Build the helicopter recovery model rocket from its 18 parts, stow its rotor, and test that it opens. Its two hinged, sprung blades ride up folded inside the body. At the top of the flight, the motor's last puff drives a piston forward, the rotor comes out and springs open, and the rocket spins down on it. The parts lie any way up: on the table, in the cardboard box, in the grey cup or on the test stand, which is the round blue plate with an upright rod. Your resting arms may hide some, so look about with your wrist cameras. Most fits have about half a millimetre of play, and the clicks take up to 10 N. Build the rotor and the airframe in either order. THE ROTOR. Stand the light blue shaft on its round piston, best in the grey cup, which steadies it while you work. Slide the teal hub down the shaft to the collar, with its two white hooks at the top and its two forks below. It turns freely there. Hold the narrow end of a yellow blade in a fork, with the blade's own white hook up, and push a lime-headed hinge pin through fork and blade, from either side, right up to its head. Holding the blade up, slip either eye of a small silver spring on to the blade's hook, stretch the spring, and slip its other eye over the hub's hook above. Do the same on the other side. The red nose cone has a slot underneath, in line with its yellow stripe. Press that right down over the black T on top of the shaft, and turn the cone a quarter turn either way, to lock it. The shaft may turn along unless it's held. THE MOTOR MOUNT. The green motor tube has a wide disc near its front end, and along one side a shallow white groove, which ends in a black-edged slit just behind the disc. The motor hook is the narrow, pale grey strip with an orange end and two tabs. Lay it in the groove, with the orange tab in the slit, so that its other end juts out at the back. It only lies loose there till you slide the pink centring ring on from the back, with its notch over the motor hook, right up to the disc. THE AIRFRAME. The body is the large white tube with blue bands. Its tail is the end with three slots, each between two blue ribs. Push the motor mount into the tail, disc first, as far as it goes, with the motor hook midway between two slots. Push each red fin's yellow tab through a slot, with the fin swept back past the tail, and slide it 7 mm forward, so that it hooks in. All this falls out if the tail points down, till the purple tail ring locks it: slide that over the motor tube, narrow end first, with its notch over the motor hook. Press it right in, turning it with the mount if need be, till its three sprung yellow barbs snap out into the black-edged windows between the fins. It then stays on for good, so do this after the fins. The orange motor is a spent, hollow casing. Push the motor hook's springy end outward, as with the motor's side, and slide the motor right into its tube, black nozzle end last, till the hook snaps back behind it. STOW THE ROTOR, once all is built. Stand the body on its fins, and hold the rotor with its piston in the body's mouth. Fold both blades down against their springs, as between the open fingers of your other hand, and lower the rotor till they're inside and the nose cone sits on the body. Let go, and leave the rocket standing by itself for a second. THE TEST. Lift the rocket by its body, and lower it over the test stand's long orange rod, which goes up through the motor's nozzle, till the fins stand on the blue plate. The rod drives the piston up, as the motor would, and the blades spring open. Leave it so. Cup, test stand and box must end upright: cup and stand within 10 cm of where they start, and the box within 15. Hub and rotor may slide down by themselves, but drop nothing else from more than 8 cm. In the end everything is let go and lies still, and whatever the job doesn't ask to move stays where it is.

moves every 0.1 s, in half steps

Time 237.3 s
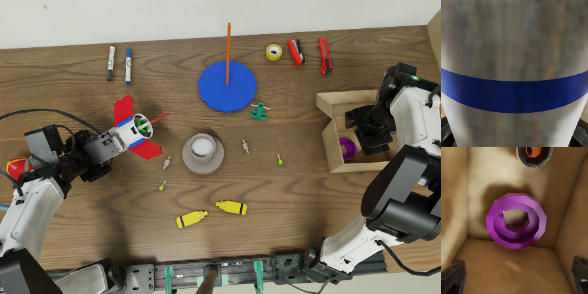C570 R591682324502600498527497404076 L417683318516580558548545425069

hold
hold
R502510500
R502518500500502498500
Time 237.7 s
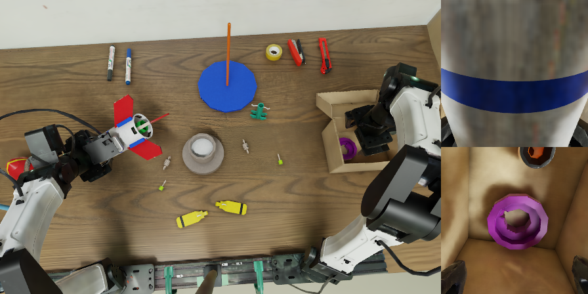C570 R591683324502600499527498404076 L417683318516580558548545425069

R502538498
R502552498
R500544494
R500540492494504500500
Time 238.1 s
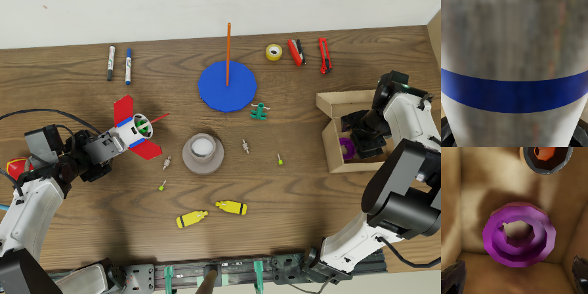C570 R592691324502600499527498404076 L417683318516580558548545425069

R502532496
R502532498
R500526494
R500522496
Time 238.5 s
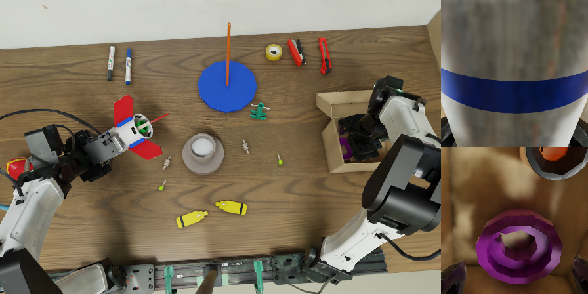C570 R591695324502600498527498404076 L417683318516580558548545425069

R502518498
R502520498
R502520496
R502520496
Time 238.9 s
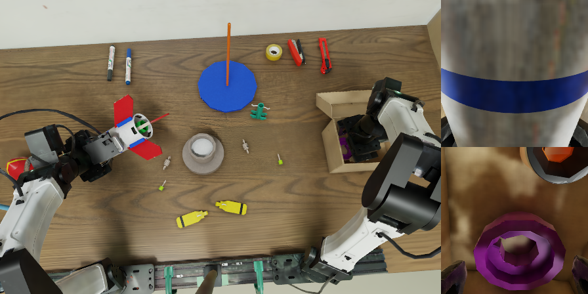C570 R592697324502600498526498404076 L417683318516580558548545425069

R500524496
R500526496
R500526496
R500526494
